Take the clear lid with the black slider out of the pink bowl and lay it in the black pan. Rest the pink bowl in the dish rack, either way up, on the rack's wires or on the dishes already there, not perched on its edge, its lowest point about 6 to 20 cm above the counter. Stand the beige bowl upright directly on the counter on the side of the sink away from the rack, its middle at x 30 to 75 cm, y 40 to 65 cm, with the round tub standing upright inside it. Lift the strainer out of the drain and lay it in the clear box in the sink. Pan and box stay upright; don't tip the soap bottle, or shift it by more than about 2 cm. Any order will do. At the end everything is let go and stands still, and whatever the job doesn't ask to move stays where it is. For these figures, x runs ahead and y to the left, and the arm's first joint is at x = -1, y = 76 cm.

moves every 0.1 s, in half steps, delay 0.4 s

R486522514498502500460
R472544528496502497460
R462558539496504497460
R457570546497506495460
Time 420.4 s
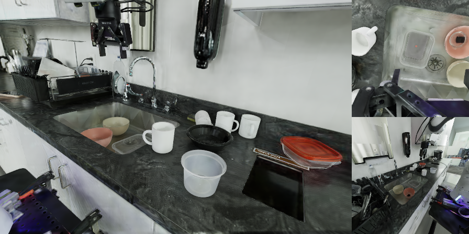C521 R452513405504600508409500542085e397435292

R454576548497508495460
R456578548497508495466
R466562537497506495475
R468562538497506495483
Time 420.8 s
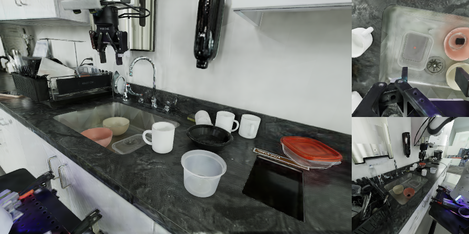C521 R448520408505600505409502542057e398434296

R470566538497506493492
R467574542497508493500
R473564534497506493500
R473568534497506493500
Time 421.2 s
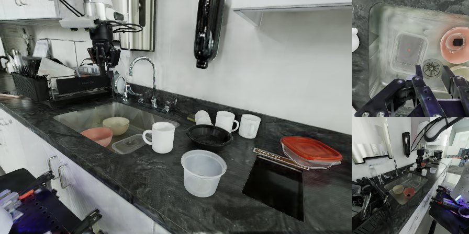C521 R441530414505600503410504544023e400434302

R475570535497506493500
R470578538495506493500
R475566533497506493500
R475570535497506495500
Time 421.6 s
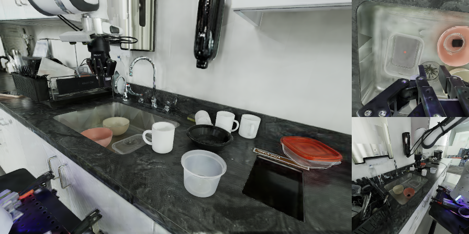C521 R436540418507600501411506546022e402433310

R474572539497506493500
R471578542497506493500
R476564539497506495500
R474568541497506495500
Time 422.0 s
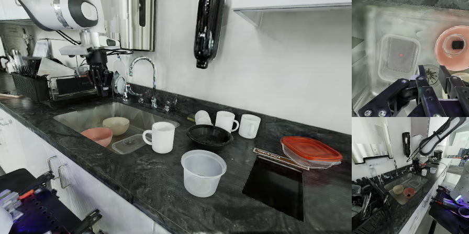C521 R432551422509600498412509547022e405434318

R475570543497506495500
R473580546497508493500
R476566541497506495500
R476572541497506495500
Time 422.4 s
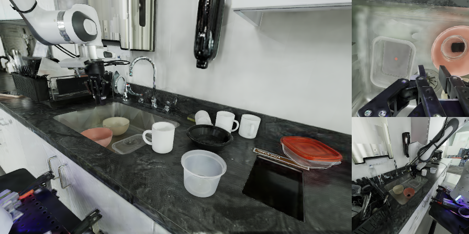C521 R428562425511599496413512549022e408435327

R478576541497506495500
R477582543497506495500
R480570539499506496500
R484566536499506496500
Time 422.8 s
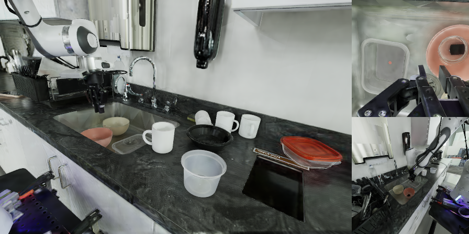C521 R425572429513599493415514550022e412439337

R491558531499506496500
R496550528501504496500
R498542524501504496500
R501536522
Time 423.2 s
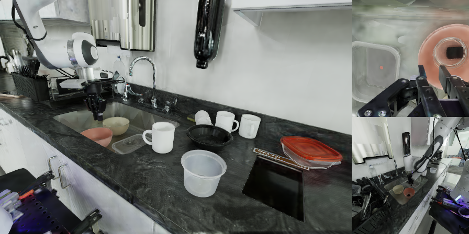C521 R421583432514599491416516551022e414443346

R501528520501504494500
R501524520501504494500
R499520518
R499520518
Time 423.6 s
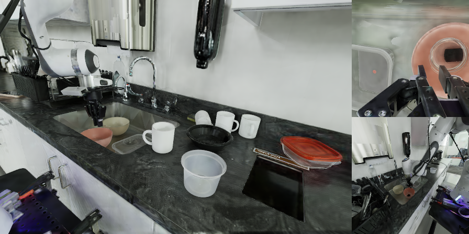C521 R420590434514598489416517552022e416447353

R500520516
R502514514
R504510515
R504504513
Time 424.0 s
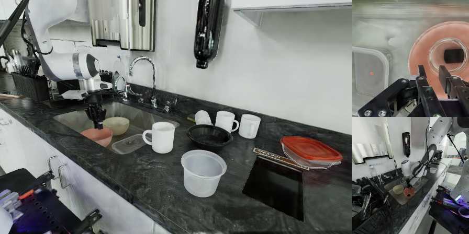C521 R419594435514598489417518553022e416449356

R504500513
R504500513
R504500513
R502500510
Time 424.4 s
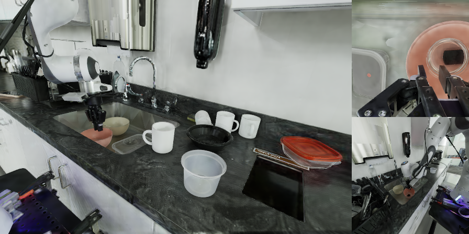C521 R419596435514598488417518553022e417450357

R501500506
hold
hold
hold
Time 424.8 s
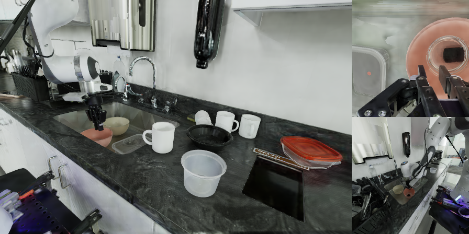C521 R419595436516598489418519553022e416450358

hold
hold
R503530496
R507558493
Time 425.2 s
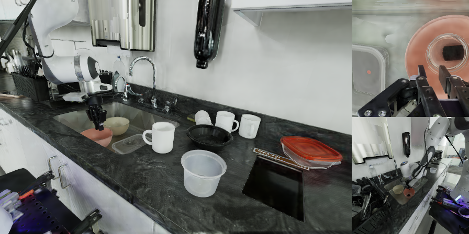C521 R420595437516598489418519554022e416451358

R510576489
R508568489
R503560492
R502548498
R500540502
R499536504
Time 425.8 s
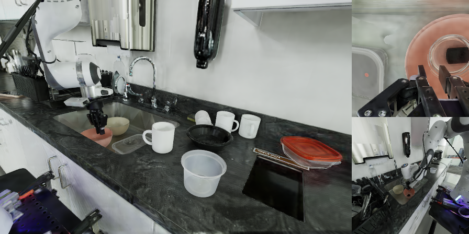C521 R421604436516598490418519554022e417454362

R500530502
R502526502
R502522502
R502520502
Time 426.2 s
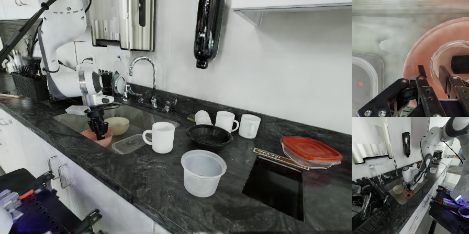C521 R421611435516598489418519554022e418458366

R502520502
R500518502
R500512502
R500508500
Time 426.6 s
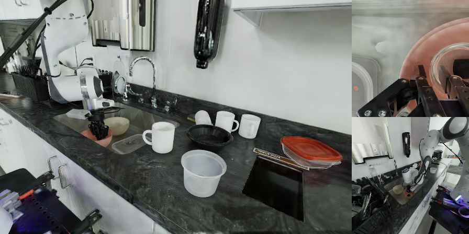C521 R421614435516598489418519553022e418460368

R502504500
hold
hold
hold
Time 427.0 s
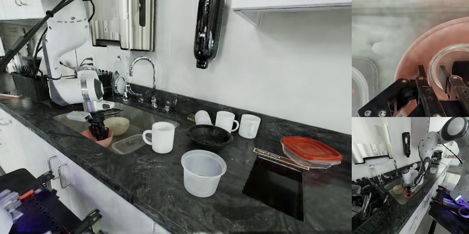C521 R421616435516598490418519553022e418462369

hold
R500502498500500500478
R500500498500500500478
R500500500500500500480
R498498500500500500489
R498498500500500500491
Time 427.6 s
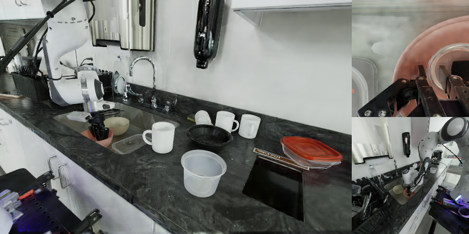C521 R422616435516598489418519554020e418462369

R498498500500500500491
R498484500500500500491
R498468500
R498440500
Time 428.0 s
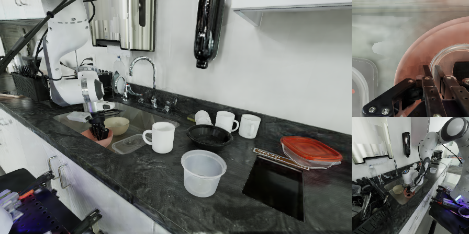C521 R422617435516598489418519554009e418462369

R498412498
R505372491
R511344479496500501493
R544334464494498501493
R572336452494496501493
R562382451493496503493
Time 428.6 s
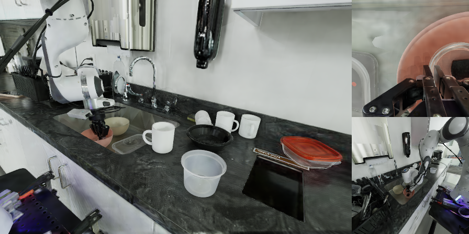C521 R422610438517598492418519555007e418458365

R573398444493496503493
R582406441491496503493
R600404440491496503493
R614396440491496503493
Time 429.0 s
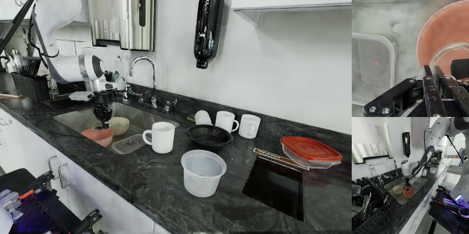C521 R430589438518598492419520555007e417449355

R608406443493496503493
R593418447493496505493
R578430451495496505493
R553450459495496505493
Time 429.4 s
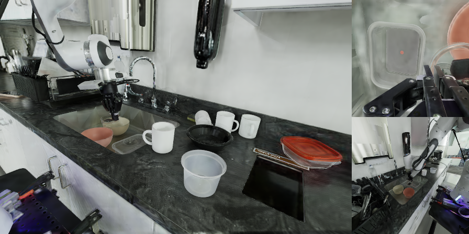C521 R445577434520598490420522555007e418443346

R552454463495496505493
R556454464493496505494
R568450462493496505494
R557454468495496507493
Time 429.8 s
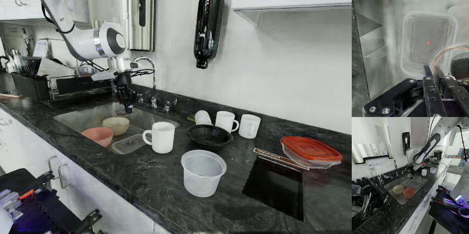C521 R460567429521597490420523555007e419440339

R561454469495496507493
R564456467495496507494
R572454466495496505494
R557460470495496505494
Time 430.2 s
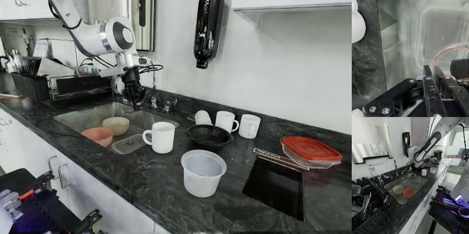C521 R470562426521597489420524555007e419439337

R559462470495494507494
R563464469495494507494
R573462468495494507494
R559468472497496508494
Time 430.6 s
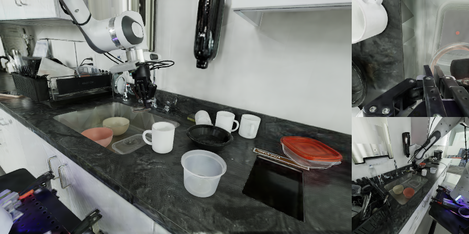C521 R481558423522597489420524555007e421439335

R563474473497496508494
R565480473497496508494
R577480473495496507494
R562486479495496507494
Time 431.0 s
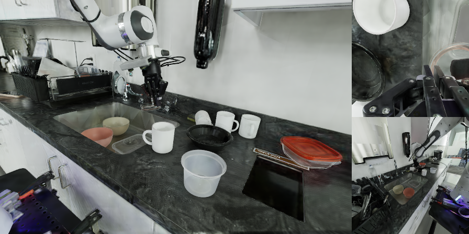C521 R492554419523597488420525555007e423439334

R568490480495496507494
R572494480497496510494
R582496476497496510494
R568496480497496510494
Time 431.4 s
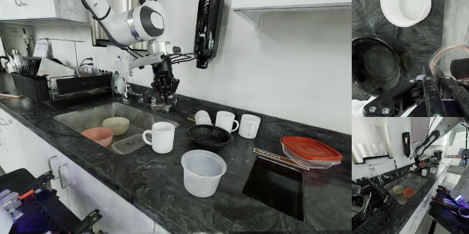C521 R503551416523596488421526555007e425440334

R570502480497494508494
R570506480497494508494
R578510479497494508494
R565510483497496508494
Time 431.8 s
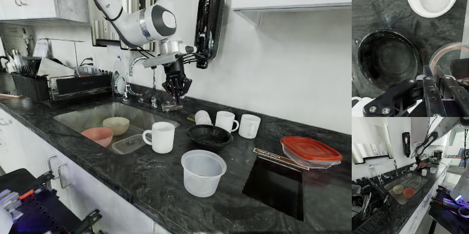C521 R515550413524596487421527555007e429441336

R569518484499496508494
R571528484499496508494
R579534484499494508494
R567530488501494508494
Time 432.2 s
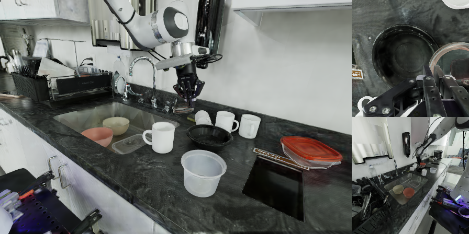C521 R526551409524596486421528555007e434444338

R562546493503494507494
R555558496503494507494
R553570496503494505494
R545560497503494507494
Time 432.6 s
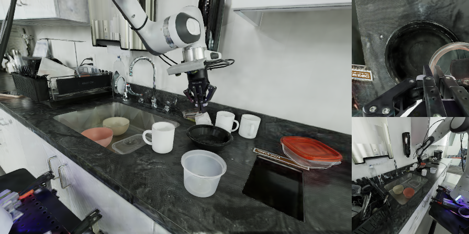C521 R536555405523596484421528554007e439447341

R530558500503496507494
R518550505503496505494
R509544507503496505494
R505540507503496505494
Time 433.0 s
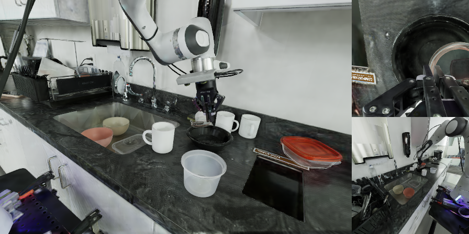C521 R543564404523596484421529554007e444452344

R505532505503496505494
R506526503503496505494
R506522503
R506518501
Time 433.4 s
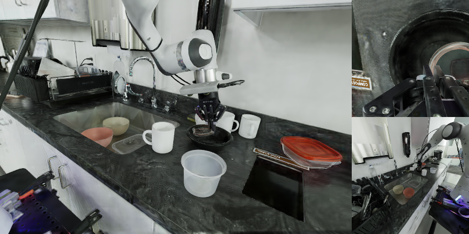C521 R545571404523596484420528553007e448455346

R506518501
R506518501
R504514501
R504510501
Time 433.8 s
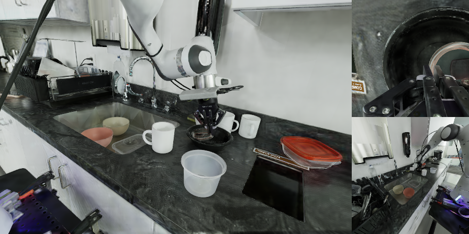C521 R545575404523596484420528553007e449457347

R504510501
R504510501
R504510501
R504510501
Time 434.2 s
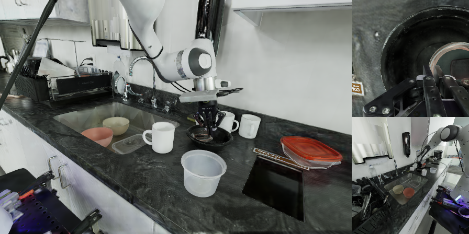C521 R545577404523596484420528553007e450458348

R504510501
R502508500
R502508500
R500508500
R500506500
R500506500
R500506500500500500516
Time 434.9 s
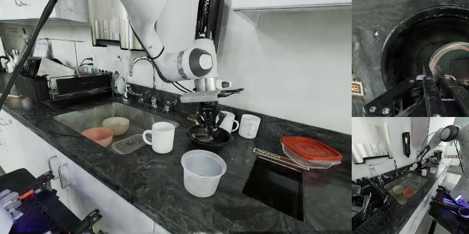C521 R545577404522596485419526553007e450458348

R498506500500500500516
R498506500500500500515
R498500502500500500507
R489452508
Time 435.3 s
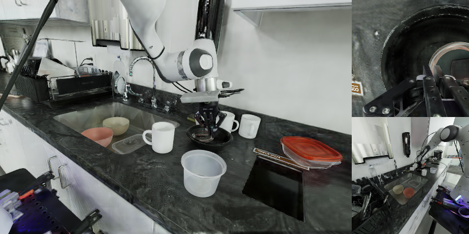C521 R545577404522596486419526553007e450458348

R482408513
R452376525503502507500
R421360529504504513500
R400382534506502515514
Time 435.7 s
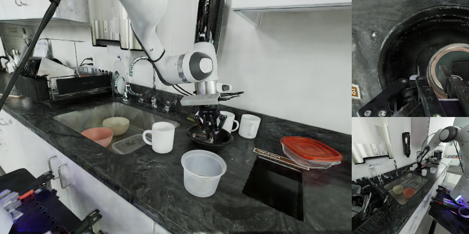C521 R546579404522597486419526553023e450458348

R392412532504502515514
R388442530502502512512
R409468515501502510500
R407480514501504510500
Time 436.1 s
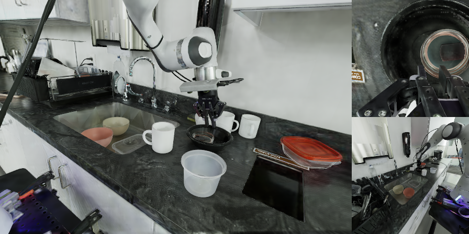C521 R541563411520597490419522555025e446454345

R405484516501506510500
R395486523500506512500
R409484517501506510500
R406486518501508510500
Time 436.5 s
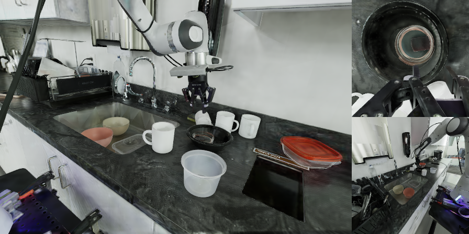C521 R530557418515599493417517554037e441450344

R404490518501508510500
R395494523501508510500
R409494513501508508500
R409498515501508508500
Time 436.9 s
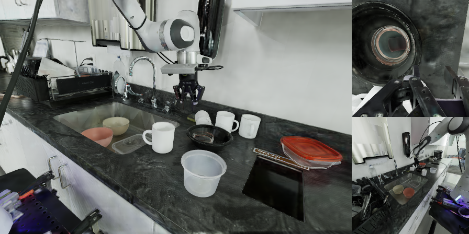C521 R519557424511599496417512554037e439449344

R409500517501508508500
R401504524502508510500
R416502518501508508500
R416504520503508507500
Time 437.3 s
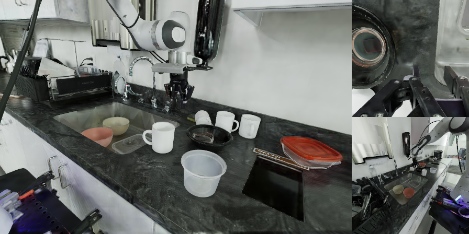C521 R508559430507600498417507555037e436448345

R416508522503508507500
R409514529505508507500
R424510521503506505500
R423514525503506507500
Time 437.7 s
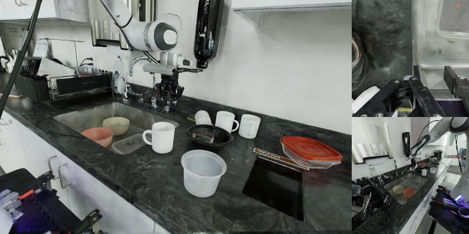C521 R498561436502600499417502556037e434448346

R421520527503506507500
R414526534505508507500
R429524526503508507500
R427528528503508507500
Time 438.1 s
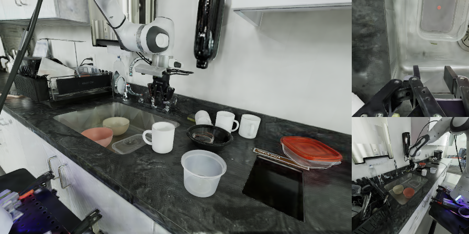C521 R487563441498600502417498556037e433448347

R427528530503508507500
R420532537505508507500
R431528528503506507500
R429530530503506507500
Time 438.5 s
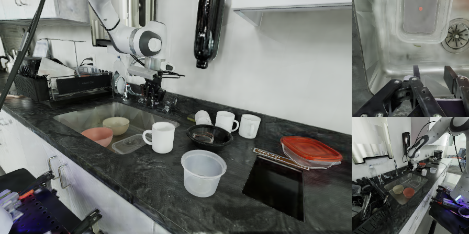C521 R477567447494600504418493557037e432449349

R429534530503506507500
R422538537505508507500
R433530528503508507500
R431534528503508507500
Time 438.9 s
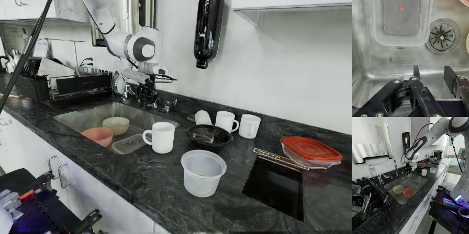C521 R468571453491599507419488557037e431451352

R431536530503506507500
R426540533503506507500
R435534529501506506500
R444534526501506506500
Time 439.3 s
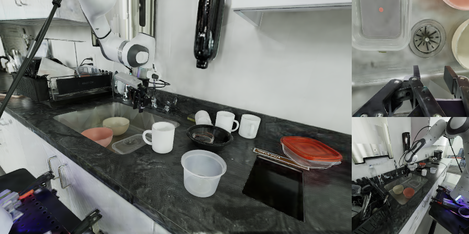C521 R458576458487599510420483558037e431453355

R454530523501506504500
R462528523501506504500
R465524519499506504500
R467520517499506504500
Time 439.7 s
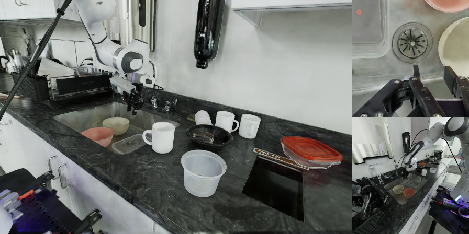C521 R449582463484598513421479558037e431456359

R471516516500506502500
R474514514
R476512511
R476510511
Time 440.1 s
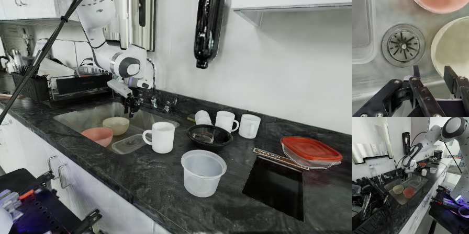C521 R445586466482597514422477558037e432458361

R476510511500506502500
R479506507
R483504504
R486502502
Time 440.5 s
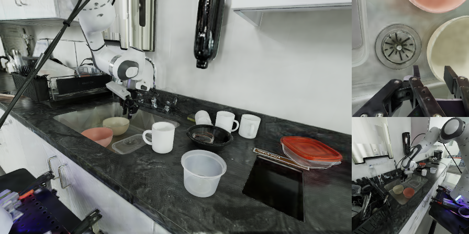C521 R443589467481597515422476558037e432460363

R488498500
R488498500
R490498501
R492498499
